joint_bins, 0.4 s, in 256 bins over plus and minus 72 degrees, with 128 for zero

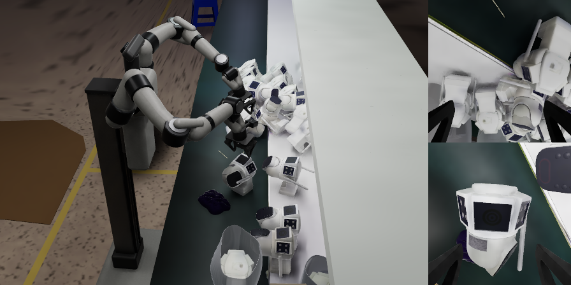R joints -60 37 -57 -109 60 78 -7, 427 -52 219, 12 18 -98, 86 -51 2, 72. L joints -82 68 -82 -116 -29 -3 -68, 420 233 266, 26 23 -94, -65 76 0, 89. Camera 477 -1533 1278, -9 82 -56, 99 11 0

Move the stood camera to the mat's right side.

127 126 127 130 133 125 133 203 128 128 128 128 128 128 128 255
